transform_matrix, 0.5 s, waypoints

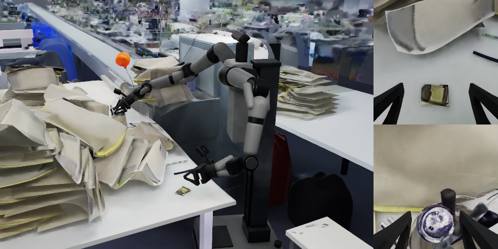R 652 -405 107, 78 6 -62, 8 -100 0, 55. L 284 442 100, 71 -59 -38, -64 -77 -1, 75. Camera 443 1799 812, -10 -93 -34, -99 10 0
right matrix: 0.615 0.081 0.785 0.652 0.054 -0.997 0.061 -0.405 0.787 0.005 -0.617 0.107; gripper: 0.055
left matrix: 0.284 -0.641 0.713 0.284 -0.246 -0.767 -0.592 0.442 0.927 -0.007 -0.376 0.100; gripper: 0.075

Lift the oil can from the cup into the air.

right matrix: 0.613 0.080 0.786 0.652 0.052 -0.997 0.060 -0.406 0.788 0.004 -0.615 0.108; gripper: 0.030
